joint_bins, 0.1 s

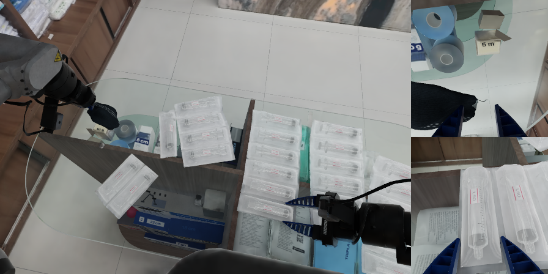R joints -3 -64 12 -107 68 -64 8, 280 -171 12, 7 81 -58, 100 -9 0, 43. L joints -79 74 -87 -59 -76 -62 94, 485 448 23, 16 4 -99, 8 99 5, 31. Camera 130 20 730, 41 7 -91, 18 -98 0

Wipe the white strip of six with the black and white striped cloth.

133 119 117 123 119 124 130 108 119 133 129 123 127 119 125 80
